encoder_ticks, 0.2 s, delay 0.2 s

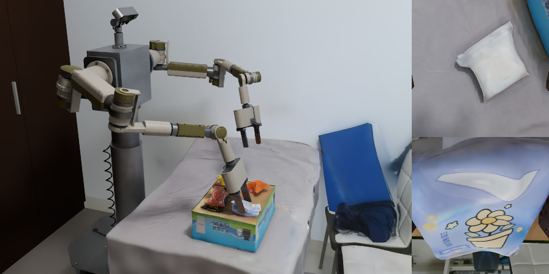R joints -16 64 -69 -116 -65 50, 687 -297 144, 34 0 -94, 0 100 0, 78. L joints 4 74 -66 98 -70 154, 610 111 242, 25 -17 -95, -43 -90 6, 84. Camera 1032 -1676 937, -32 88 -34, 94 34 0
1865,2776,1261,724,1311,2613,78,2096,2886,1296,3160,1248,3801,84

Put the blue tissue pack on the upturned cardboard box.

1875,2769,1246,729,1301,2617,84,2096,2887,1295,3160,1248,3800,84
